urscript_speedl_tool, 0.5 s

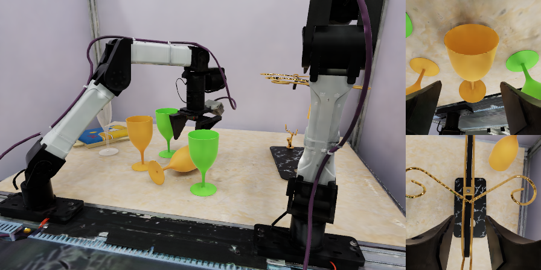R 324 75 814, 7 54 84, 100 0 -8, 44. L -47 292 809, -1 100 1, 74 1 -67, 86. Camera 403, 0 33 94, 100 0 0

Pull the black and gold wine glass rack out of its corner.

speedl(in_tool([-0.048, -0.007, 0.056, -0.02, -0.01, 0.02]), a=5) # right
rq_move(126) # right
speedl(in_tool([-0.002, -0.002, 0.001, -0.01, -0.01, -0.01]), a=5) # left
rq_move(0) # left
